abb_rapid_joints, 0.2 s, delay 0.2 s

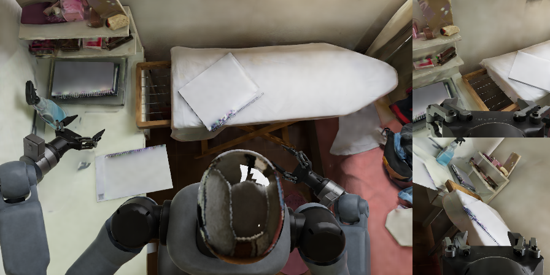R joints -112 67 60 122 -1 41 -46, 271 -198 178, 63 74 -23, 66 -36 67, 71. L joints 129 -51 -109 -123 -53 34 51, 306 433 312, 76 -35 -56, -41 -91 0, 103. Camera -34 53 1270, 31 1 -95, 6 -100 1
T_ROB_R: MoveAbsJ [-112.3,67.1,60.0,121.7,-1.0,41.1,-46.4], vmax, fine, tool0;
T_ROB_R: g_MoveTo 71.0;
T_ROB_L: MoveAbsJ [129.4,-50.9,-109.3,-123.1,-52.7,33.7,51.5], vmax, fine, tool0;
T_ROB_L: g_MoveTo 103.2;

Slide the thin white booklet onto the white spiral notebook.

T_ROB_R: MoveAbsJ [-103.0,47.5,30.6,114.6,-40.8,46.5,-3.4], vmax, fine, tool0;
T_ROB_R: g_MoveTo 53.5;
